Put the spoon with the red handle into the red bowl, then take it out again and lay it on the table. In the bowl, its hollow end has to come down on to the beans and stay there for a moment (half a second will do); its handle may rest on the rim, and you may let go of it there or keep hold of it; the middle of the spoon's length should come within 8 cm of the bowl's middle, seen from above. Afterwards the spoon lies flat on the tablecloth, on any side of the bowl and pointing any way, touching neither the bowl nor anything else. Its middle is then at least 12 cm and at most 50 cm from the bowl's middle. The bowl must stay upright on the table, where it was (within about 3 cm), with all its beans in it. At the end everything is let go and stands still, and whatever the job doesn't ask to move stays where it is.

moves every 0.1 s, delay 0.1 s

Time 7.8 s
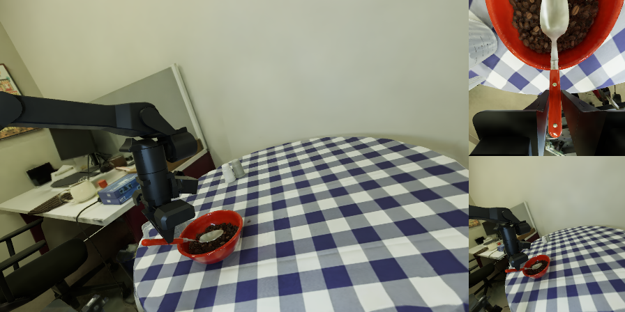C518 R444568348483598490564503423013

R500507501
R499505500
R499503500
R499502500
R500502500
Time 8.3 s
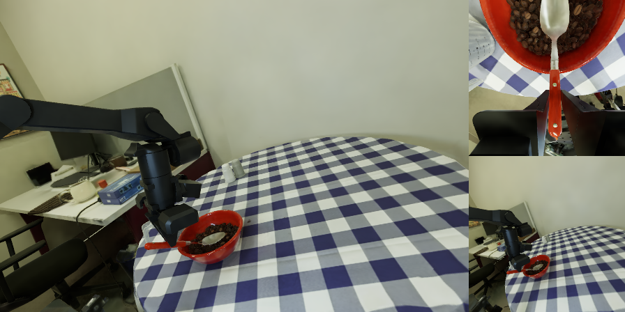C518 R444570348482598490564504423013

R499503500
R499503500
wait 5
R499492499500500499490
R499484498501500498490
R502470494504500496490
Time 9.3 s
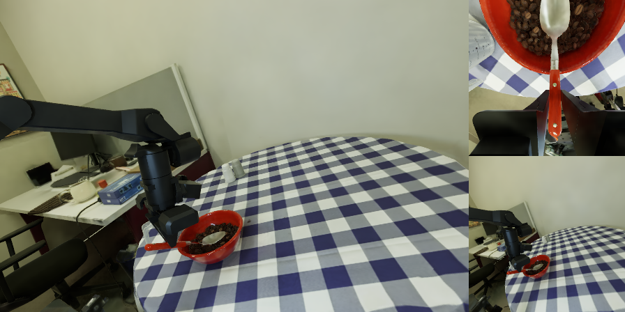C518 R444569348483598490564504423013

R506460490506500493490
R519476480509500489490
R530497471511500487490
R538513468512500486490
R539518469512500486490
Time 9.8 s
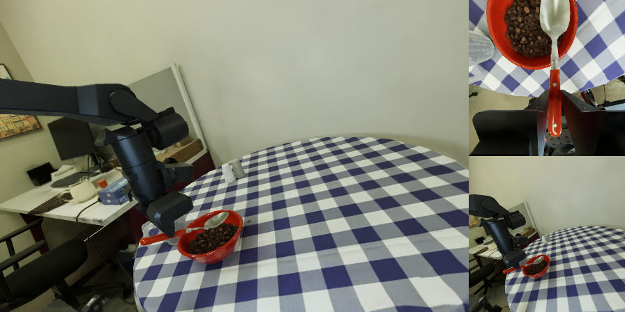C518 R452560339498600504564504423013

R538522469511500487490
R539522471511500487490
R534531476510500488490
R527540481509500489490
R514542490507500492490
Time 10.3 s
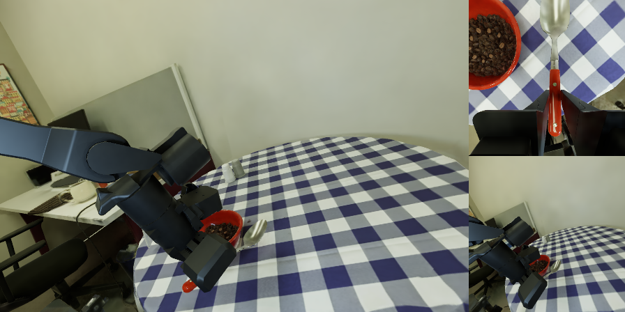C518 R470573324519596522565504424013

R506540496505500495490
R502529500503499497490
R501521500
R501512500
R501508500501501499490
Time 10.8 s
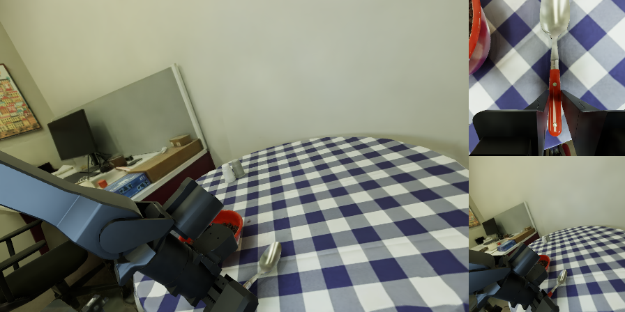C518 R473589323526592528566505425013

R501503501
hold
hold
hold
R500500500500500500520
R500499500500500500520
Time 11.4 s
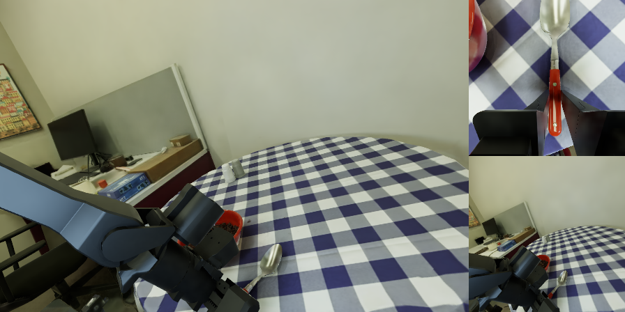C518 R473590323527592529565505425013

R500500500500500500519
hold
hold
hold
hold
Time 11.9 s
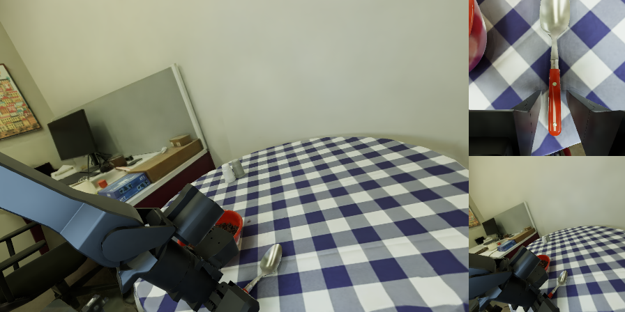C518 R473590323527592529565505425033

hold
R499494498500500500512
R498486496500500500512
R494474493500500500507
R491465491
R492460491
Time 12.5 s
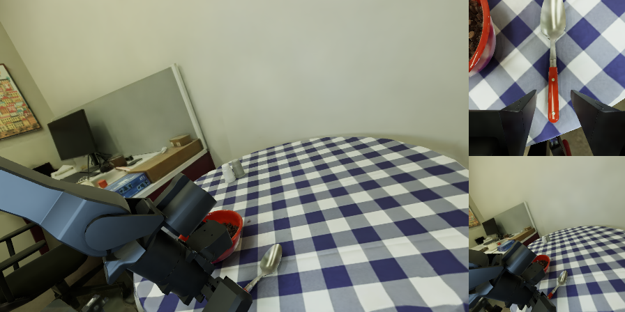C518 R471583321527592529565505424044

R492460491
R493469493
R495477495
R498489498
R500496499
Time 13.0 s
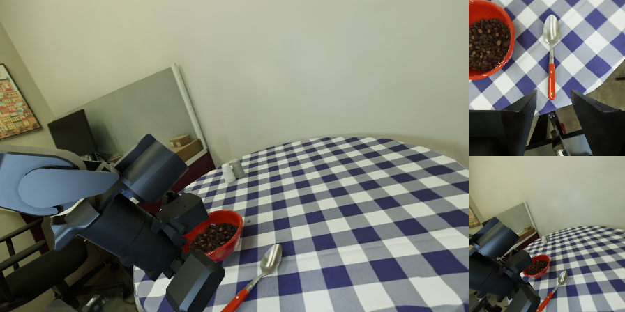C518 R468568318527592529565505424044

hold
hold
hold
hold
hold
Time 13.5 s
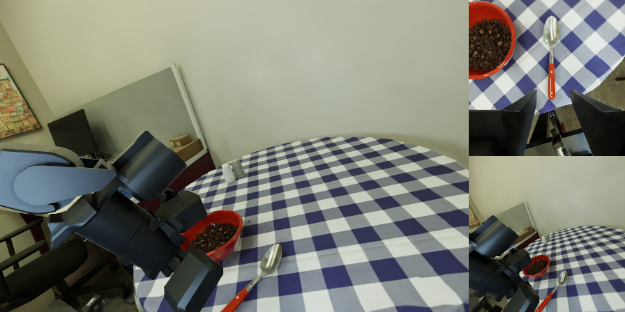C518 R468568317527592529565505424044

hold
hold
hold
hold
hold
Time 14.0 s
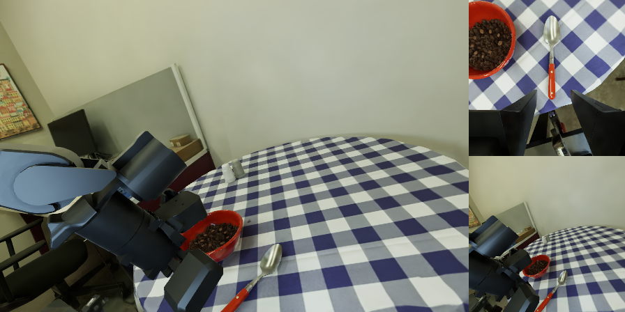C518 R468568317527592529565505424044

hold
hold
hold
hold
hold
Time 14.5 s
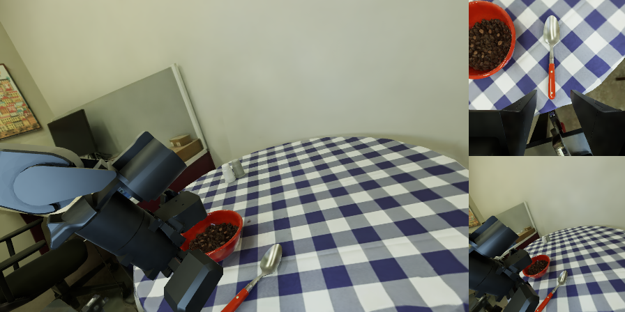C518 R468568317527592529565505424044

done
